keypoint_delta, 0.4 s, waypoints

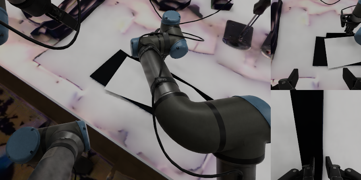R 164 787 578, 0 100 0, 57 0 82, 26. L -208 395 448, 25 88 41, 84 2 -54, 88. Camera 822, 3 89 46, 100 -3 0

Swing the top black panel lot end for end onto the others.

R500503500515499521486499478
